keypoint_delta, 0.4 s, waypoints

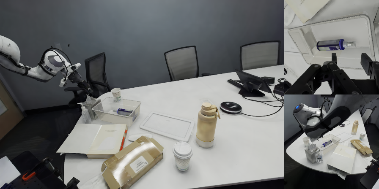R -421 406 883, 53 85 -5, -62 42 66, 46. Camera 653, -6 47 88, 99 12 0

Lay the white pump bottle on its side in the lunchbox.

R447506487461523476516490525
